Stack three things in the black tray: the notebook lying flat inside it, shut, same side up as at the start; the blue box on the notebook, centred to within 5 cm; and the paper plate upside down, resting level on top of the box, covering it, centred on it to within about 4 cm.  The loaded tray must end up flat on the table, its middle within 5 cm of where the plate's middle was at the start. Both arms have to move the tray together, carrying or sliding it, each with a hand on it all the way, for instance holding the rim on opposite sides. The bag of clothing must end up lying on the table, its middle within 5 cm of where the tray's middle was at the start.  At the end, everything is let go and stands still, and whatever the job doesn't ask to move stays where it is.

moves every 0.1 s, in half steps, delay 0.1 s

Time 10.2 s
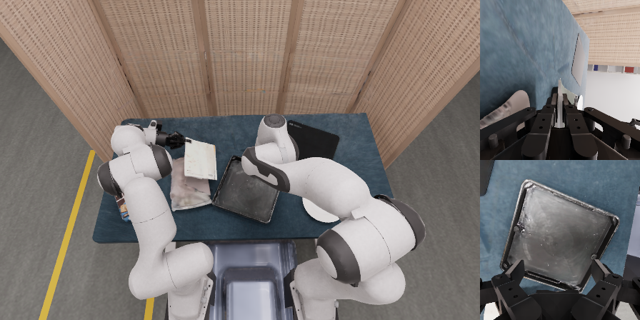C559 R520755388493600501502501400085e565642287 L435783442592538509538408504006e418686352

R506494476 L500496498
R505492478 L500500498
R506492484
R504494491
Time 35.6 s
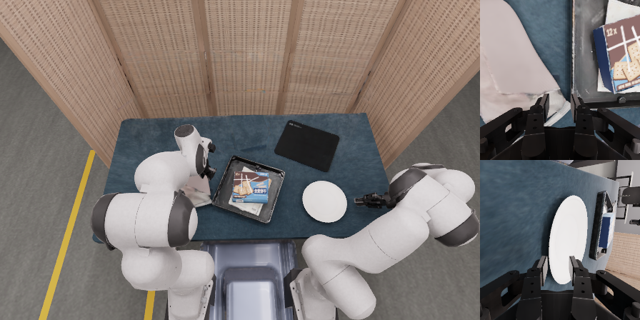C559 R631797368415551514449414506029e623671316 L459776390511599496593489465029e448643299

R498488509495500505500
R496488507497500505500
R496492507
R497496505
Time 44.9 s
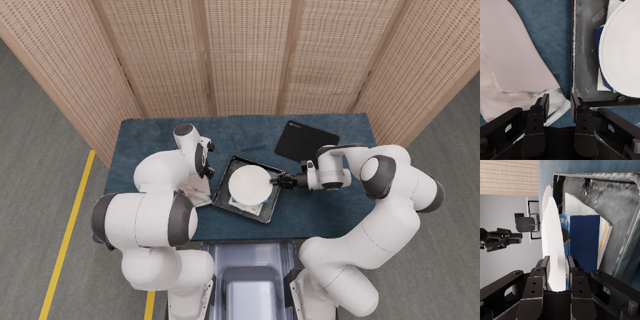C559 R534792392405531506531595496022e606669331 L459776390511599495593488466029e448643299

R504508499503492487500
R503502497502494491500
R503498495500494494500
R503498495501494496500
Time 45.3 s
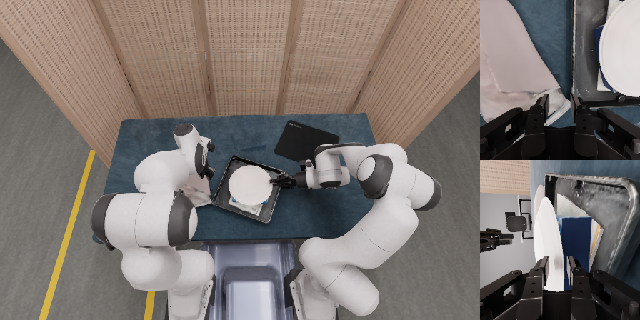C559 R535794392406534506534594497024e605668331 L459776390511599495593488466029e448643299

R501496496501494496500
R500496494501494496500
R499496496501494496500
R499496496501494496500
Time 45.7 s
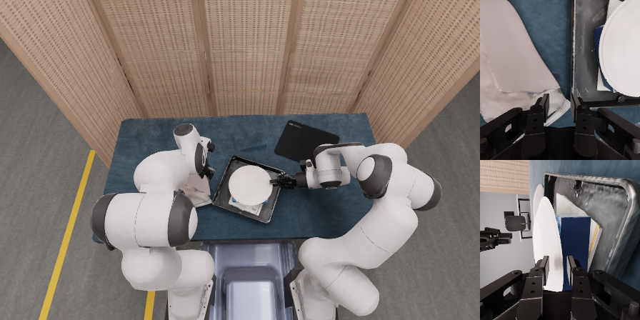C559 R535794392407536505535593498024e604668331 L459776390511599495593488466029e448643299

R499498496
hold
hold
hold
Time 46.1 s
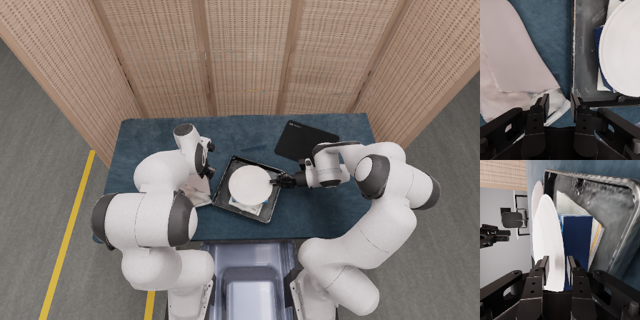C559 R535793392407537503537593499024e603667331 L459776390511599495593488466029e448643299

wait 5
R507498502 L502502500
R513496501 L502504500
R527492501 L506510499
R540488502 L510514498
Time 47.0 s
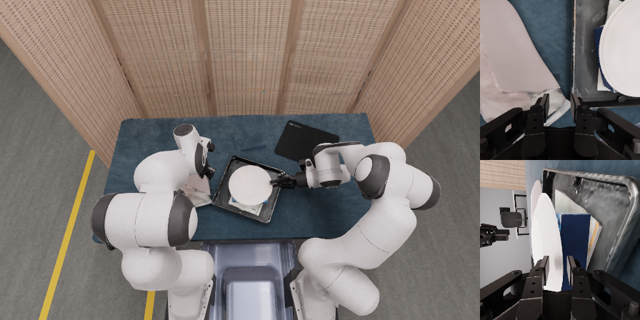C559 R536794391407538503538593499024e603666330 L459776390511599495593488466029e448643299

R550468504500502494500 L516520496
R557450506500502485500 L521524495
R556436509497504466505 L523528494
R549428506495506450505 L527530493
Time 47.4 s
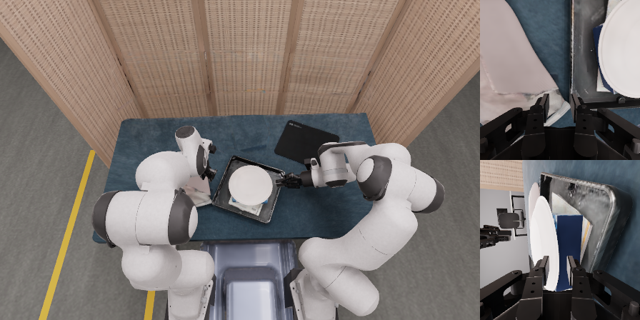C559 R543791392409542504542591498026e600662326 L461779390511599495593488465029e448644301

R536444505491512432505 L527530493
R523464509488516419500 L529530493
R509490510486520411500 L530530495
R502506514485524409500 L530530495
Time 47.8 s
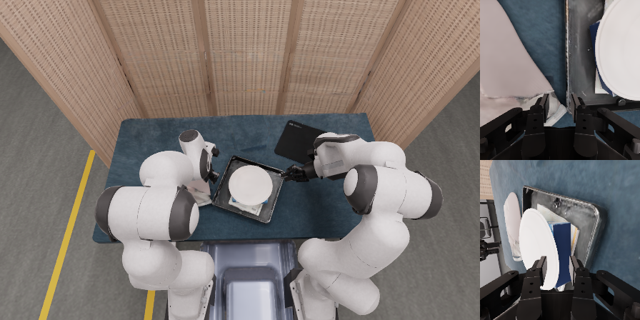C559 R549785396430571506570570488030e586652317 L464783388511599495592488464029e449644303

R500518516486528413500 L530530495
R502522518489526422500 L530530495
R503518514494522446500 L524522496500494502500
R508518515495520456500 L522518497500494502500
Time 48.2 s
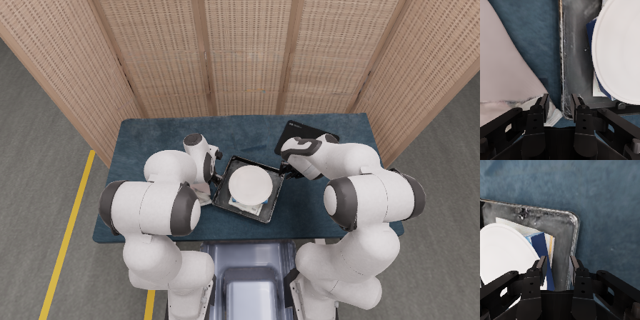C559 R548787399467594505591533476030e574648312 L467787387511599495592488464029e449645306

R516518514495520458500 L520516497
R516516514495516464500 L518512498
R506514515497514474500 L516510498
R497510513499508488500 L514506498
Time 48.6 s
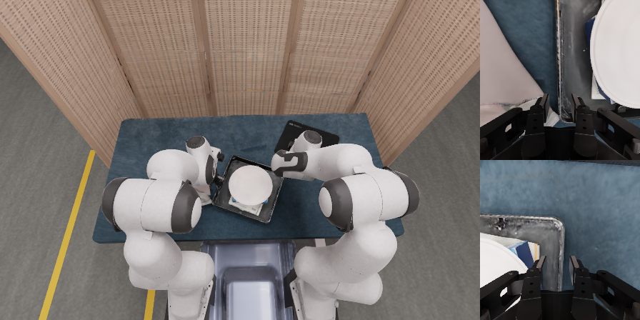C559 R550789399487599504594513468030e572648313 L468789387511599496593489464029e450645308

R496508516501506496500 L513504501
R498508515 L511502501
R498508515 L511500501
R496508516 L508500500
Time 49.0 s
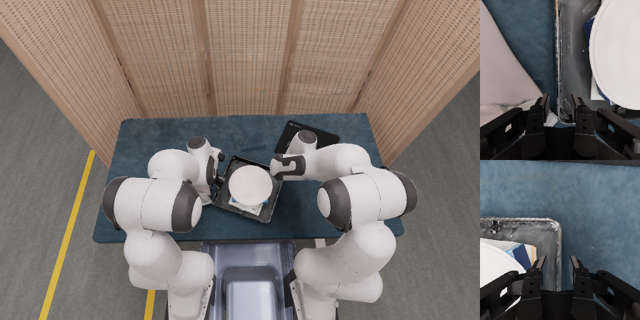C559 R551789399490599504593511466030e571648313 L469790387511599496593489465029e450645308

R493508514 L504500501
R494508510
R495506505
R499504502 L497500503
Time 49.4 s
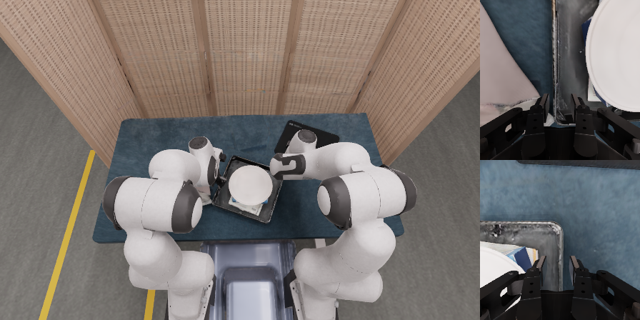C559 R550790401489599504593512466030e572649314 L470790387511599496593489466029e450645308

L497500503
L497500503
hold
hold
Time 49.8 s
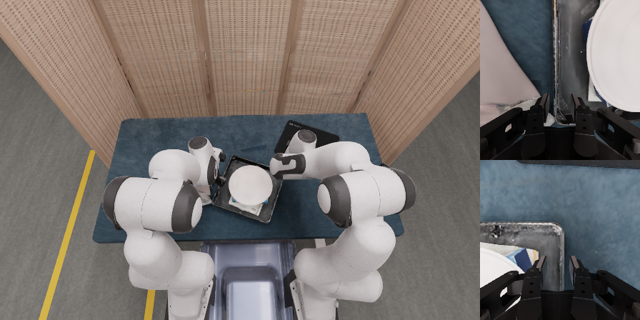C559 R550790401489599504593512466030e572649315 L470790387511599496594489467029e450645308

hold
hold
hold
hold
hold
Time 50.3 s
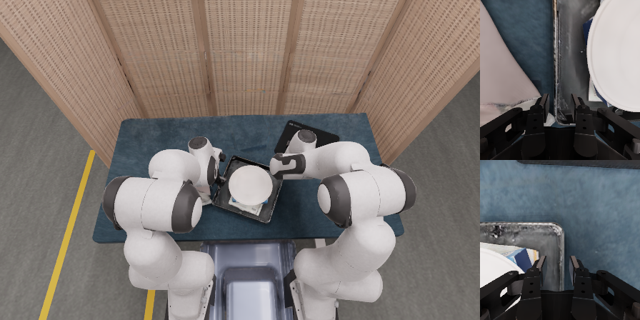C559 R550790401489599504593512466030e572649315 L470790387510599496593489466029e450646308

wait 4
R500506498 L500510498
R499516496 L498518499
R499538494 L498540499
R496560493 L495558497
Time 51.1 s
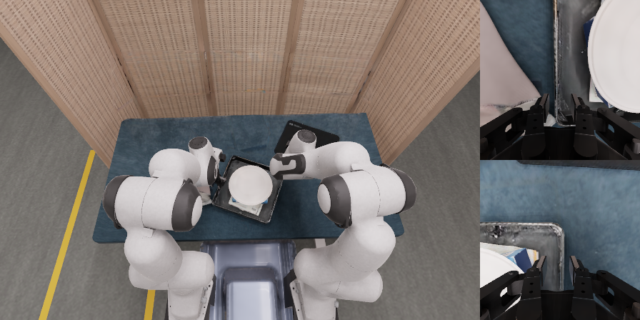C559 R550790401490599505593511466030e572650317 L470791387510599496593489466029e450646311

R496574491 L495566497
R496580491 L495568495
R497576495 L497562497
R497568497 L498556499
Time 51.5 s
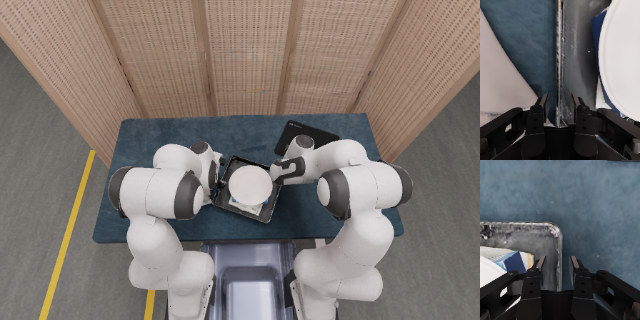C559 R550799400490599505594511466030e573652322 L469801386510599495594489467029e450649318

R496550499499502502485 L499538502500504500486
R495534503499502502485 L499524504500504500486
R495522505500502502472 L498512507502504500474
R496516507500502500481 L498504507502504500484
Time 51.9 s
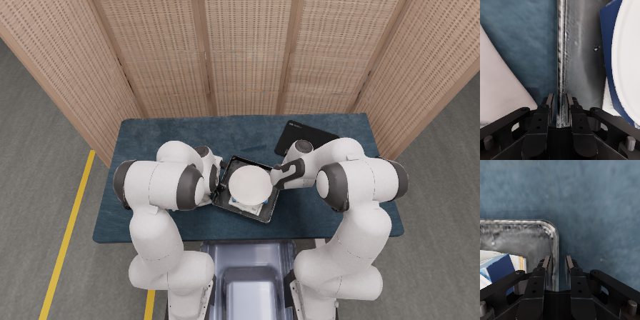C559 R550804399490599504593511466015e574655326 L469806386510599495594489468015e450652323

R496512507500502500485 L497502505502504500485
R499512504498502500490 L495502503502502500492
R501514504498500500494 L495500503502502500491
R501514504498500500494 L495500503502502500491
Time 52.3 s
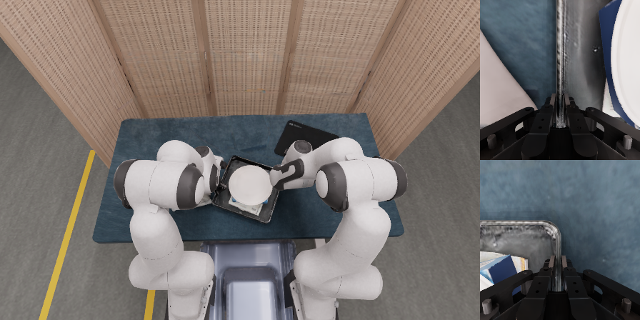C559 R549804400490599505593511465007e574655326 L470806386510599495594489467009e450652324

R501514504498500500494 L495500503
R501514504 L495500503
R501514504 L495500503
R501514504 L495500503
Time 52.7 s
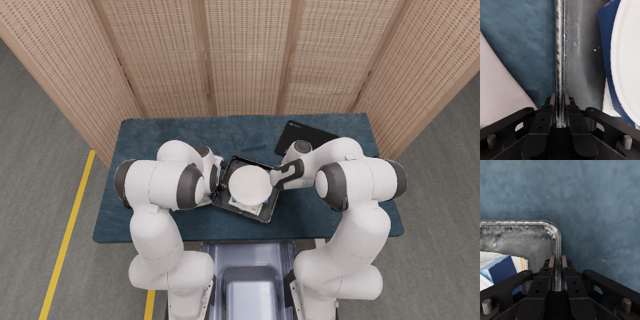C559 R549804400490599505593511465007e574655326 L470806386510599495593489466008e450652324

R501514504 L495500503
R501514504 L494500501
R501514504 L494500501
R501514504 L494500501
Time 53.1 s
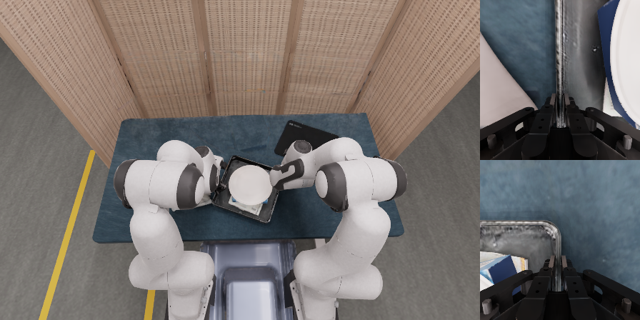C559 R549804400490599505593511465007e574655326 L470806387511599495593489465008e450652324

R500514502 L496500499
R500514502 L496500499
R500514502 L496500499
R500514502 L496500499
R502514501 L496500499
R502514501 L496500499
R502508501 L498496499
R504504501 L498492499
R509492502 L503480497
R515478500 L507466496
R531470498499498502494 L525458492
R547460496 L542450487498496500492
R573458494499494502494 L568450476498494500492
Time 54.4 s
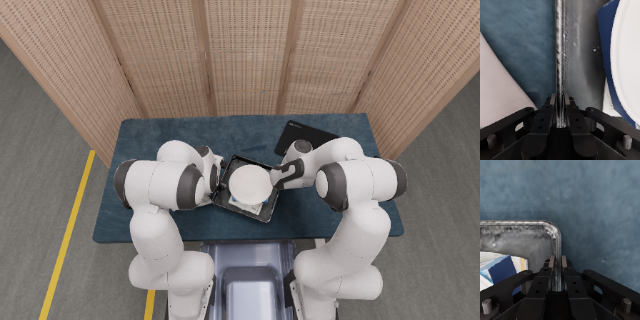C559 R550804400490599505593512465006e575655326 L471804387511599497593489465008e451651323

R590456489498492500494 L589454467496492501492
R612458486500490500494 L609460458496490501492
R623460481500490500494 L622468453496490501492
R628464478500488500494 L627472449496488501492
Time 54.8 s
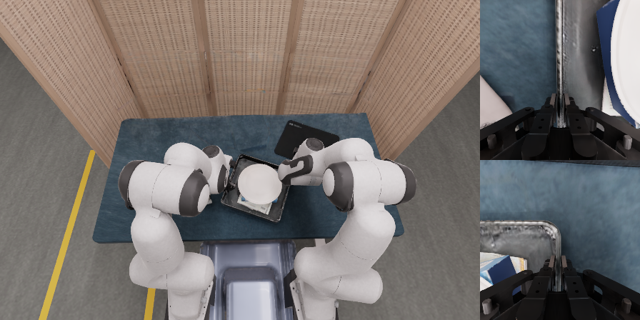C559 R564803401489599504594512468006e580654324 L485802385511599497594489468008e455650320

R628466476500490500494 L629476449498488500492
R626466476502490500494 L628478451498488500492
R627466478502490500494 L626480453499490502492
R627464480502492500494 L627484457499490502492
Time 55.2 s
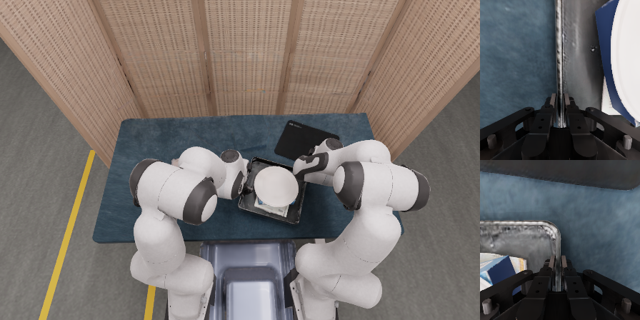C559 R582803398489599503596512473006e586654322 L504800378512599497595488473008e460651318

R628464482502492500494 L628488459499490502492
R627464486502490500494 L628492461499490502492
R627466488502490500494 L628494461499488502492
R626468491502490500494 L628494461499488502492
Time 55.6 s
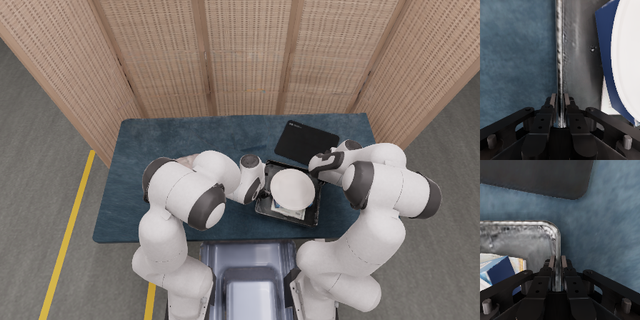C559 R601802396489599502596511476006e591654320 L523799373512599498596487476008e467652318

R626470491502488501494 L628494461497488505492
R622474494500488502494 L627496464497488505492
R620478494500488502494 L625498464497488505492
R608484495500488502494 L613500467497490505492
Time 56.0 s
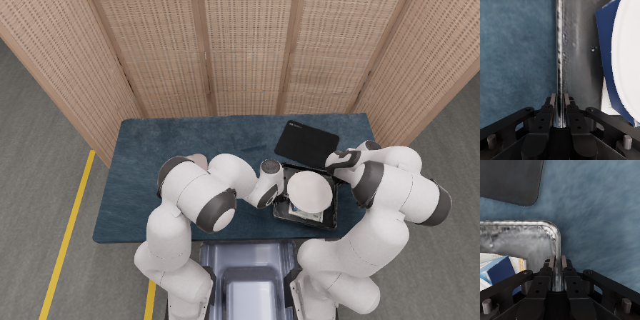C559 R619801394490599502597511480006e596655318 L542799368514599499597486481008e474655319

R598488498500490502494 L604502470496490507492
R578492499500490502494 L582506475496492507492
R565494502500490502494 L569508478498492507492
R544498503500492502494 L547512484498494507492
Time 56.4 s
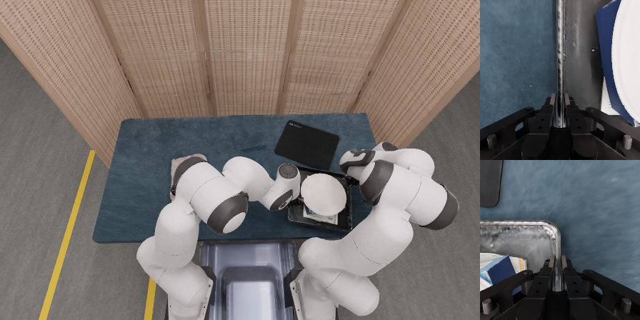C559 R632803392489599502598511483006e601658319 L556801365514599498598486483008e481659320

R530500505500492502494 L531514486498494507492
R517498504500494502494 L518512489498496507492
R511496503 L512510489498496507491
R511502501 L510508489500496506491
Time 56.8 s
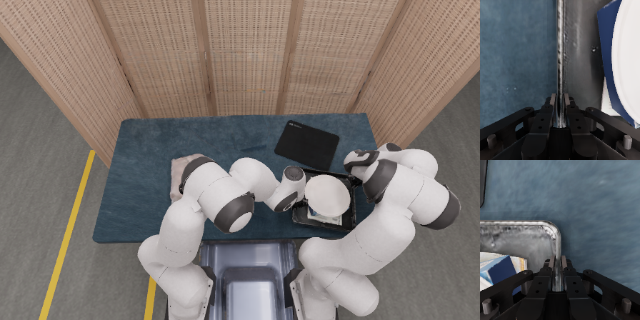C559 R635804393489599502598511483006e604659320 L559805365514599498598486485008e484661322

R509506502 L509508487500498506491
R509508502 L509506487500498506491
R509510502 L507506488
R509510502 L507504488
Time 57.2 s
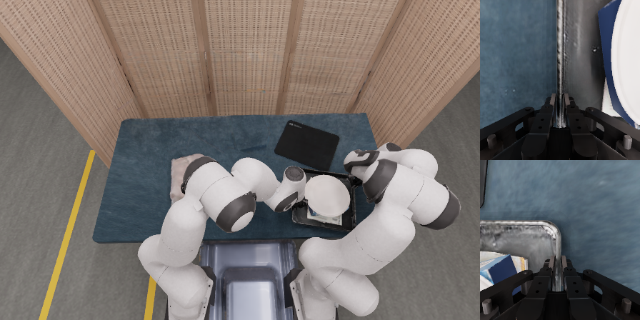C559 R635804393489599502598511484007e604659320 L559806365513599498598487485008e485662322

R509510502 L507504488
R509510502 L507504488
R509510502 L507504488
R509510502 L507504488
R509510502 L507504488
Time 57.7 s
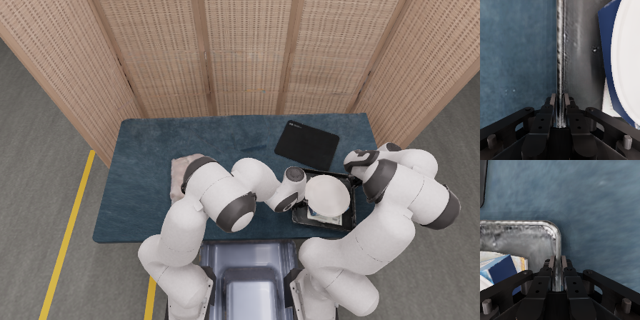C559 R635804393489599502598511484007e604659320 L559806365513599498598487485008e485662322

R509510502 L507504488
R509510502 L507504488
R509510502 L507504488
R509510502 L507504488
R509510502 L507504488
R509510502 L507504488
R509510502 L507504488
R504504501502496501514 L504500493499498504514
R500496500502496501514 L500498500499498504511
R500494500502496501521 L500498500499498504519
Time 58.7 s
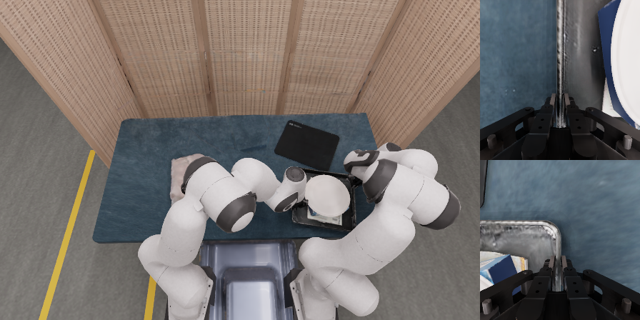C559 R635805393489599501598511484015e604659320 L559806365512599499598488485018e485662322

R500490500502496501513 L503496497499498502510
R503474503502496501506 L504478491497500503506
R505460505 L505460486
R507426504502498501500 L495426487497504503500
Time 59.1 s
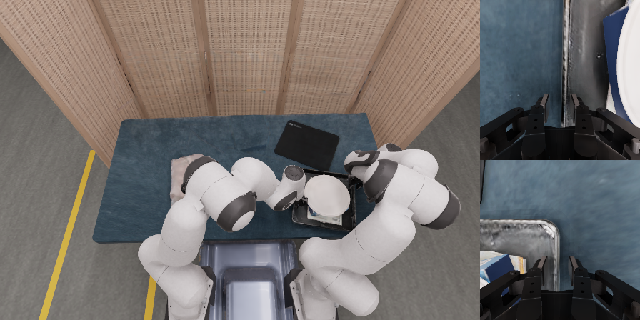C559 R636805393489599502598511484028e604659320 L559806367512599499598488486028e484661322

R508396500 L484394486497506503500
R509370496500500502507 L454386489497512503505
R509356494502500501507 L429390489497518505505
R506358492503500503513 L386420492495528505507
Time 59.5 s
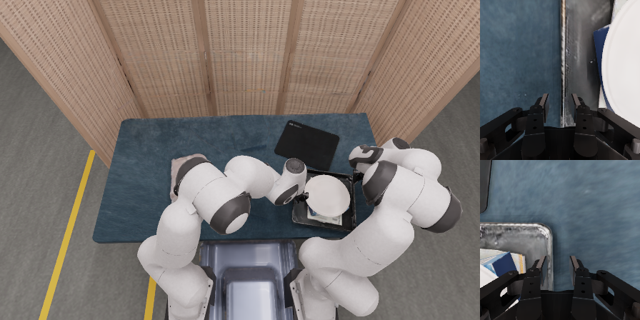C559 R640793394491600501598509483036e600656316 L556794371512599500598489482033e479657319

R503366489503500505508 L353450492496534507500
R499386488501498506511 L333472493494540508509
R497404488501498506505 L325484493494542508500
R492428492501498506505 L327486492496542507508
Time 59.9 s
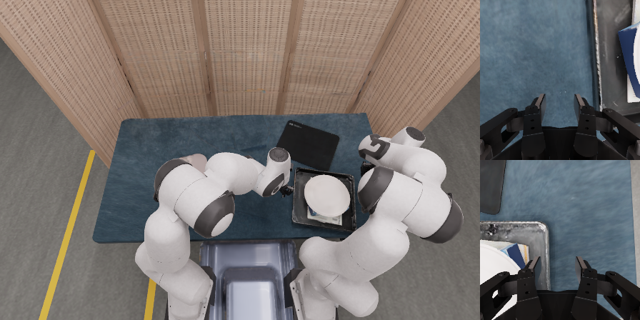C559 R644777393492600501598508482049e595651310 L534790377508600497593491466042e469651315

R486446493504498507500 L329484494496544507500
R482464494504496507500 L332482495496544507507
R480472495502496508500 L334480497496544507500
R478476495502498508500 L335480499498544507509
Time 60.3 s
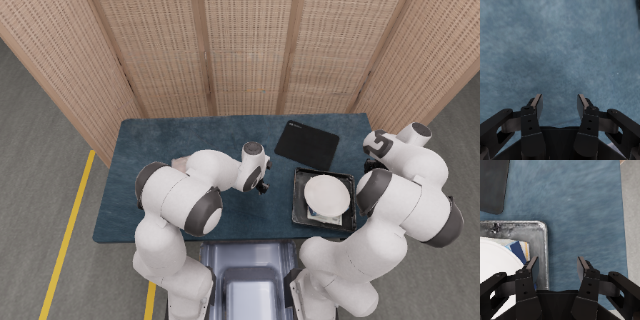C559 R645774393492600501598509483049e593650308 L508790382504600496584494447050e461648313

R478476495502498508500 L335482501498544509500
R479476497503498505500 L335484501498546509508
R479476497503498505500 L338486502496546509500
R483478496 L340486503496546509507
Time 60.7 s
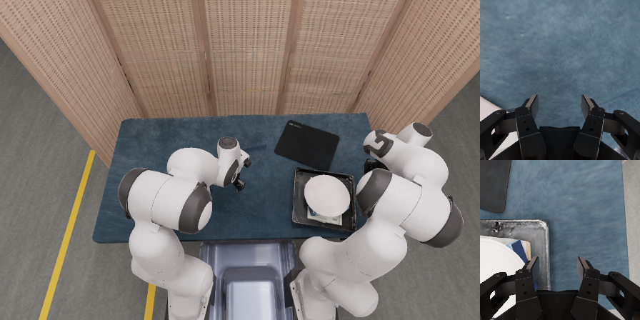C559 R644773393490599502598510483049e593649307 L483790387500600496572497430059e455647312

R486484495 L340486505496546509500
R490492494 L343488507496546509509
R494500493 L345488506496546509500
R496506493 L347488508496546509508
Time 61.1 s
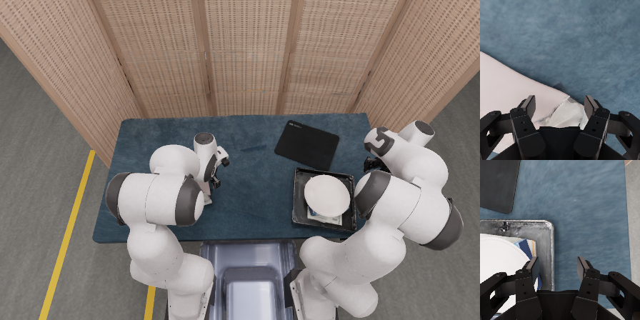C559 R643770393489599503598511484049e592648306 L457790392495600496555500417068e449647312

R499506494 L349490514496546507500
R500504498 L351490521496546507507
L351494530496546507500
R503500503 L352498534496546509509
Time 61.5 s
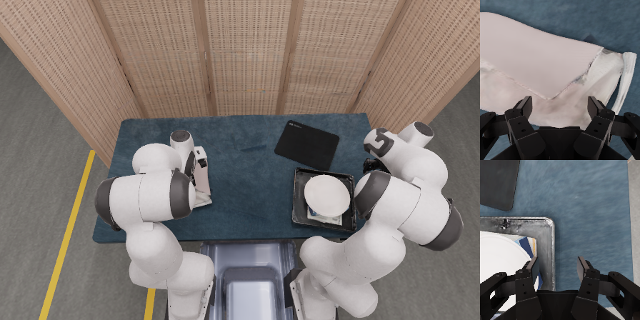C559 R642771392488599502598512484049e591648306 L431789396491600498536501407076e444647313

R503500503 L353504537496546509500
R503500503 L358512540498546507507
R503500503 L364520541498544507500
L405538530497534505500
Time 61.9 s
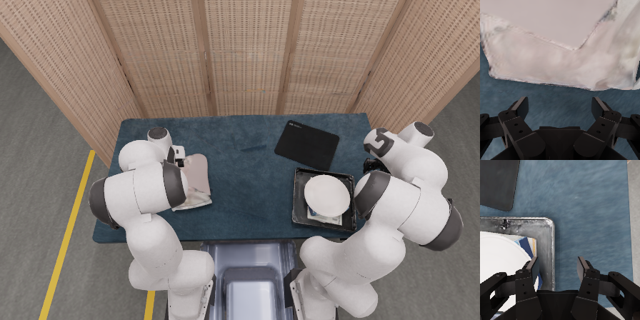C559 R642771392489599502598512484049e591648306 L407789401487599500515502401084e439650319

L446554522495522503500
L485546514497514503500
L509530512496510501500
L515512509498508500500
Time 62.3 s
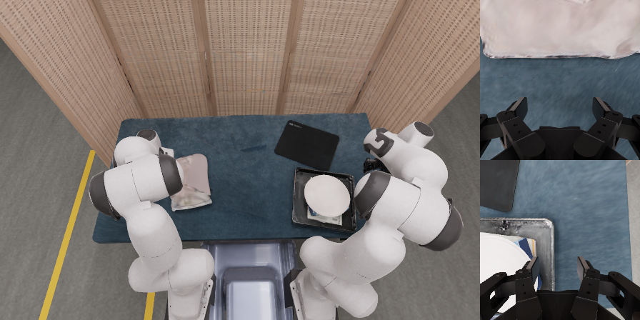C559 R643771392489599503598511484049e591648306 L398796402486599500508501400084e436653325

L517498508
L517494508
L518494506
L517494502
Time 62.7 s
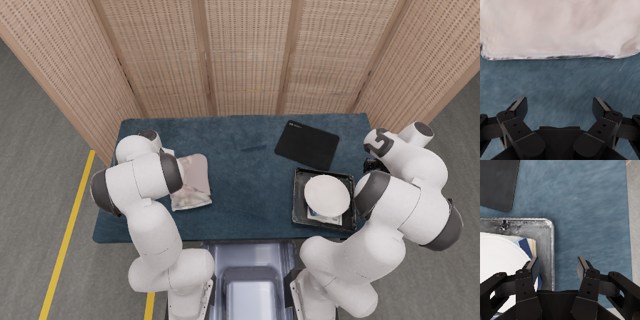C559 R643771392489599503598511484049e591648306 L398796404485599500506501400084e436654326

L512496499
L505496497
L501496496
L499496494
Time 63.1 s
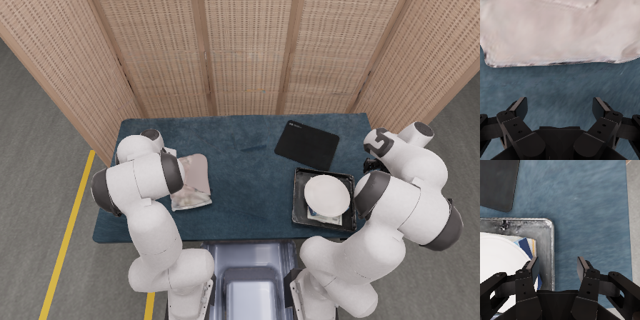C559 R643771392489599503598511484049e591648306 L400796404486599501504501400084e436654327

L499496494
L499496494
L499496496
L501496498
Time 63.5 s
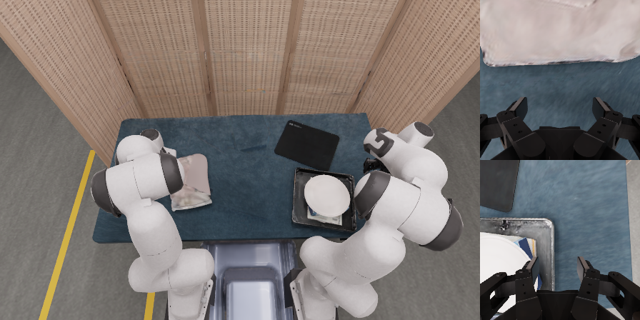C559 R643771392489599503598511484049e591648306 L400796404486599500505501400084e436654326

hold
hold
hold
hold
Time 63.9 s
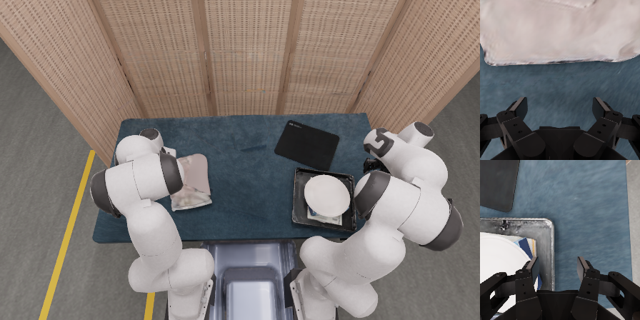C559 R643771392489599503598511484049e591648306 L400796404486599500505501400084e436654326

hold
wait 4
L501510498
L504518499
L508534500
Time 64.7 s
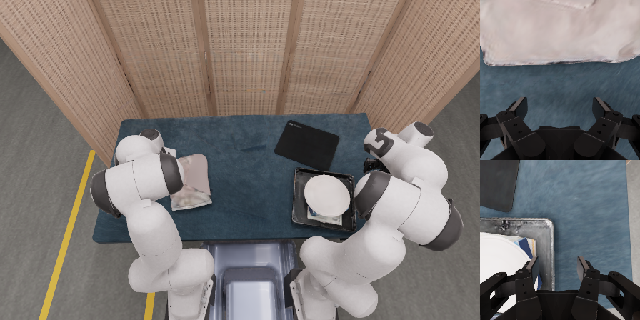C559 R643771392489599503598511484049e591648306 L400796403486599499505500400084e436654326

L511548503
L514562507
L515570509502498501500
L518566512
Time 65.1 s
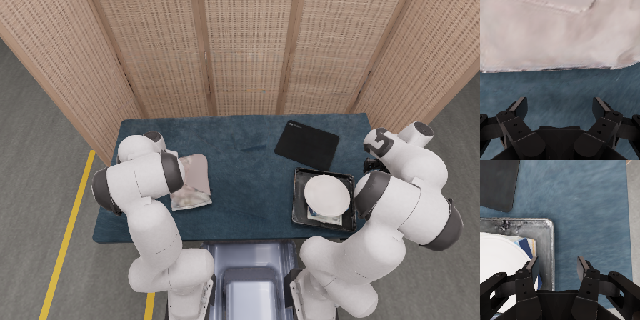C559 R642771392489599503598511484049e591648306 L402801402486599499506499400084e436655329

L522560513
L535546516
L544534518
L564522517502504501500
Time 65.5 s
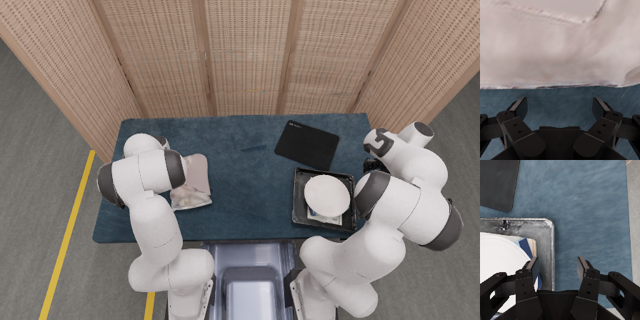C559 R642771392489599503598511484049e591648306 L406808402486599498507499400084e437658333

L580516513
L597512508504506501500
L606510502504506501500
L611508499504506499500
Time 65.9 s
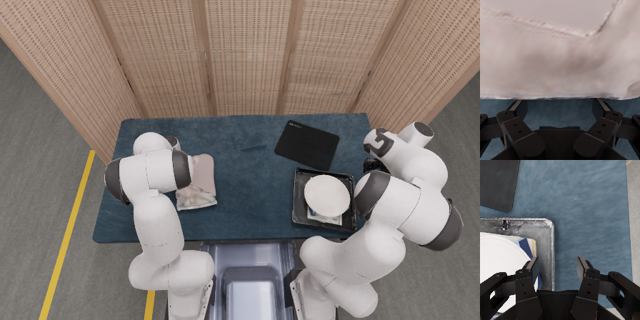C559 R642771392489599503598511484049e591648306 L419809403486599498504499400084e442658334

L611504497504506499500
L608500495504506499500
L606496496504506501500
L606496494504506501500
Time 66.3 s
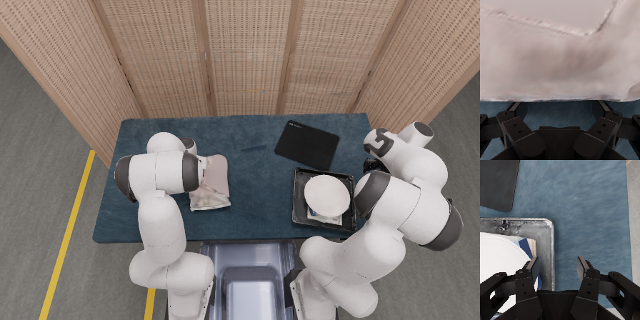C559 R643771392489599503598511484049e591648306 L436810402486599499501499400084e448658334

L608496493504506501500
L609496489
L606496488
L606496486
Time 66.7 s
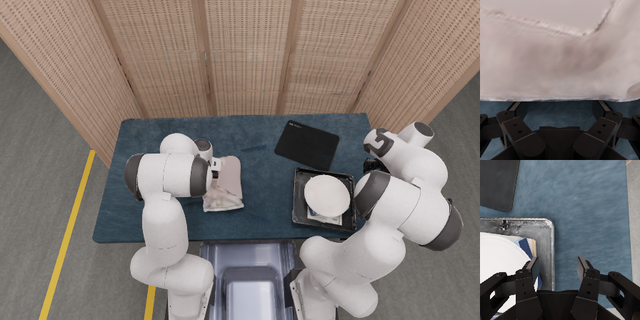C559 R643771392489599503598511484049e591648306 L452810400486599500499500400084e454657332

L605496484
L603496484
L603496484
L594498487
